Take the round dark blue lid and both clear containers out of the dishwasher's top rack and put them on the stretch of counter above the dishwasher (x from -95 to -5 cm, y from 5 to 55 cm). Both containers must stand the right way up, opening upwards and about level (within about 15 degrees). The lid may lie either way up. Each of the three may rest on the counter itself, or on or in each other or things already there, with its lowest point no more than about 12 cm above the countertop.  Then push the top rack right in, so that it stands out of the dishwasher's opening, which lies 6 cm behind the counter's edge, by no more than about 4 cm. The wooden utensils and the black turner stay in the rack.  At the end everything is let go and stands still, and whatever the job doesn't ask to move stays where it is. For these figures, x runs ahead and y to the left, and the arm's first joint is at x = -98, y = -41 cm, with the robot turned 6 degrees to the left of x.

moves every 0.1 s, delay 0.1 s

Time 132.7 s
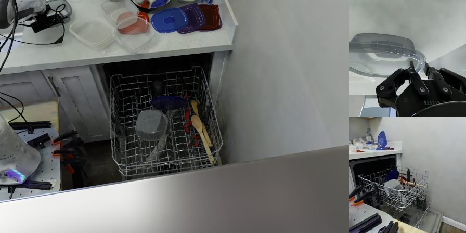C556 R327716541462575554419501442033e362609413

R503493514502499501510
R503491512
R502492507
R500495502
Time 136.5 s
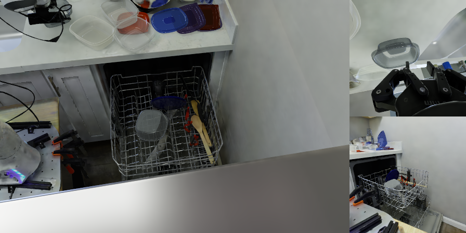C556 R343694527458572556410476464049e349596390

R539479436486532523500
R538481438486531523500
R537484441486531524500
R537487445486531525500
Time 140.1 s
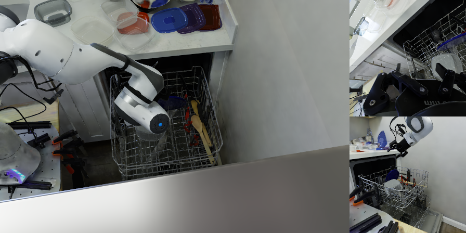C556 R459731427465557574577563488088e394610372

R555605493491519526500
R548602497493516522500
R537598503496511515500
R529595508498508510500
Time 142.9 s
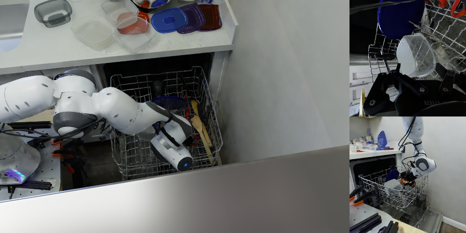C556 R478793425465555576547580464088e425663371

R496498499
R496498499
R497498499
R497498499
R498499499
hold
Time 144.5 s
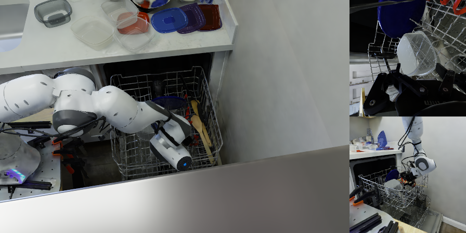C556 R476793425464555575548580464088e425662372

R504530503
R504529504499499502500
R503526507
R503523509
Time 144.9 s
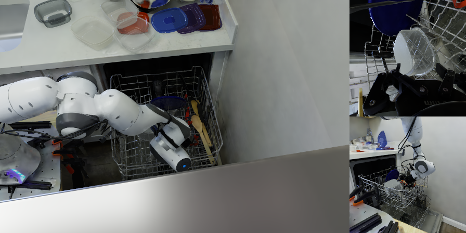C556 R475798425463555575547581464088e426666373

R503519509
R504516508
R505514506
R507512503
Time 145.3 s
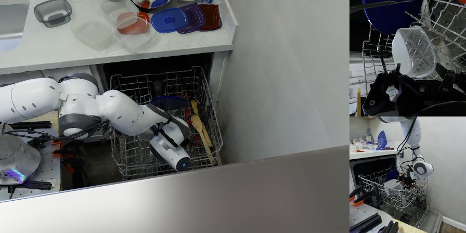C556 R474801428462555574547581465088e426669374

R508511502
R508511501
R507511501
R507511501
R506510501
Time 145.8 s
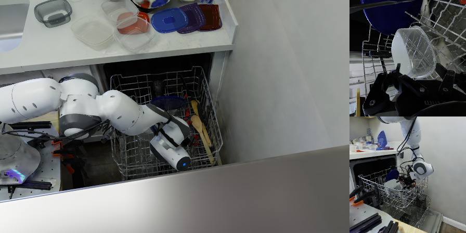C556 R474802428462555574547581465088e426670374

R505507502
R504503502
R503500502
R502498501
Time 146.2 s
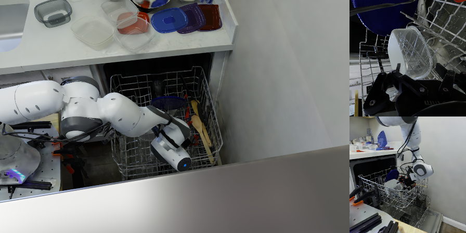C556 R475805428462555574546581463088e426673374

R501497500
R499497499
R499498499
R498498499
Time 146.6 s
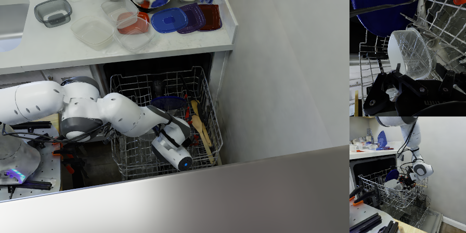C556 R476805429462556574546581463088e426674374

R498498499
R498499499
R497499500
R497499500
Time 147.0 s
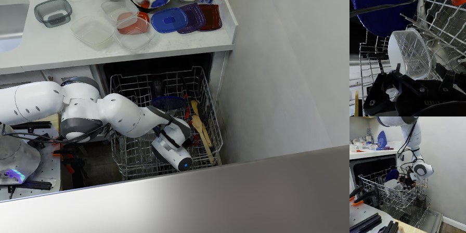C556 R476804428462555574546581463088e426674374

R497499500
R498499500
R499499500
R499498500
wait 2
R500498500
R499499501
R498500503501499500500
R497501505
R496502507502499501500
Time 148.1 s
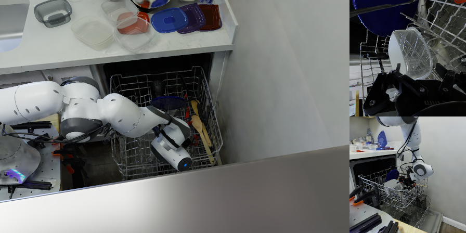C556 R475804429462555574546581464088e426673374

R495503508
R495504508
R495504508502499501500
R496505506
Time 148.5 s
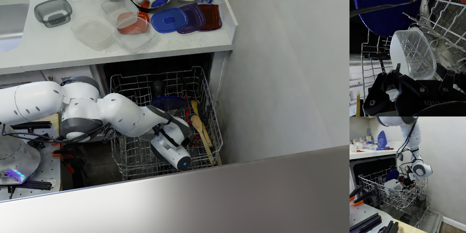C556 R474804431461554575545582465088e426673374

R496505505
R497506503
R498506503
R499505503
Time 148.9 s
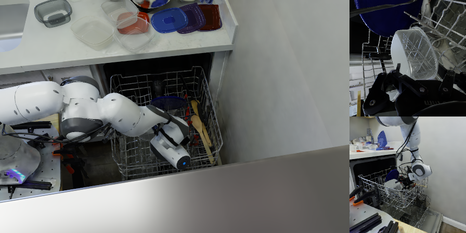C556 R473804432461553575545582465088e426673374

R499505503
R500504502501500500460
R500503501501500500460
R500502501501500500460
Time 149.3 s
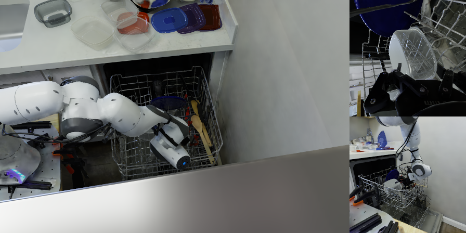C556 R473804432461553575545582465083e426673374

R500501500501500500460
R500501500501500500460
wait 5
R499499500
R498498499
R495495498
R492492496
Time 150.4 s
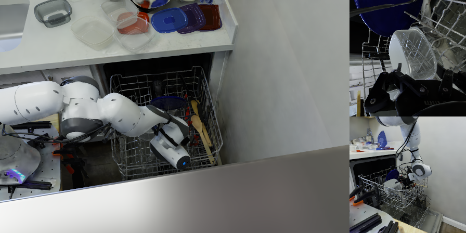C556 R473804432461553575545582465083e426673374

R490484496
R489475496500500500490
R489467497
R489460498
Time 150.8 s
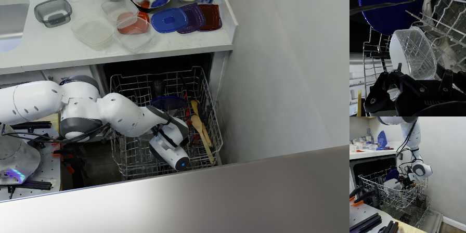C556 R472802430461553575545583466082e426671373

R489457499
R489456499
R489453494
R489450489
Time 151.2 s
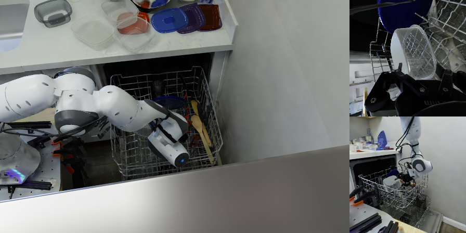C556 R471793430460553575545582466080e425661373

R489441481
R490433474501500500490
R490423473503498497490
R489417474505495494490
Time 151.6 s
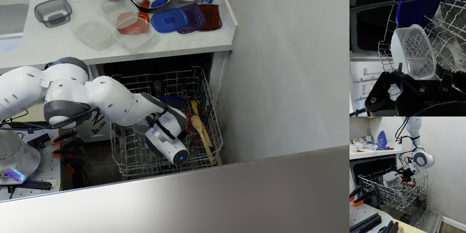C556 R470780426460552575546583467080e422649372

R484417481508491490490
R479421489511488486490
R471421499517483480490
R465420507522479474490
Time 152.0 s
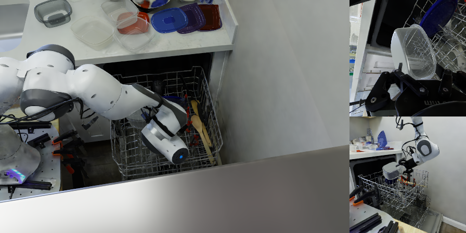C556 R468758422460549578556580479080e416634368

R459420514526476469490
R457421517528475466490
R453426516528476466490
R450431514528478466490
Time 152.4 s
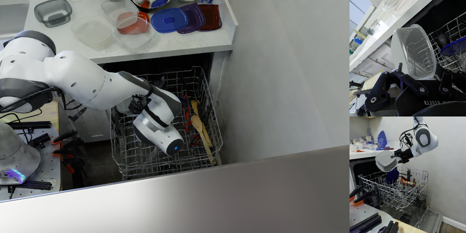C556 R459736427455539580578560515080e407622366

R446436511529480466490
R442439508530482466490
R438442506531485466490
R434444506532487466490
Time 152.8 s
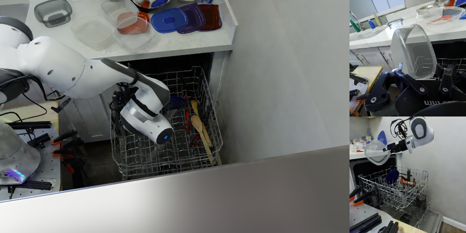C556 R444719431448529580585521548080e397612366

R430446505532488466490
R427448504532489466490
R426450506532490466490
R427452508532491466490
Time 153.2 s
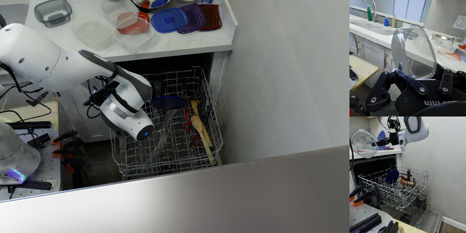C556 R423705433443518580576475560080e384603366

R428457515532492466490
R430462522531493466490
R431470532530494467490
R432475540529495468490
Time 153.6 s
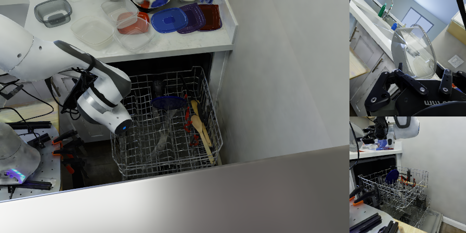C556 R403694437440507579556433549080e371597370

R431483552530496469490
R431488560531496469490
R433496566530497469490
R436503568529498470490
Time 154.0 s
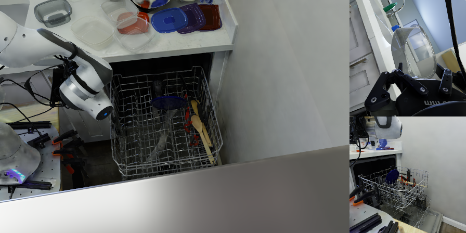C556 R382689453437498578531408523080e360594375

R450512558523499475490
R462517547518499480490
R482523533511500487490
R496528524506501493490
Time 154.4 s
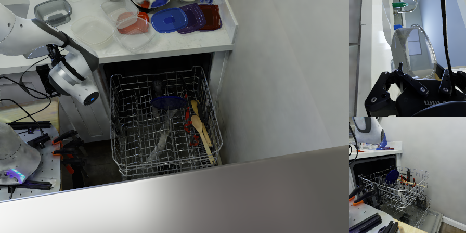C556 R364692468434495575508400500080e359595380

R504525518503501497490
R508519517
R508511515
R507505514
